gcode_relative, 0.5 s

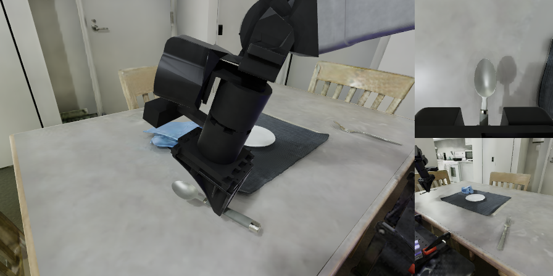R 368 332 60, 30 8 -95, 29 -96 1, 11. Camera 197 522 314, 66 -59 -47, -65 -76 5

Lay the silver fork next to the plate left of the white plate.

G91 G1 X0.5 Y-0.7 Z0.2 A0.0 B0.0 C0.0 S0.0
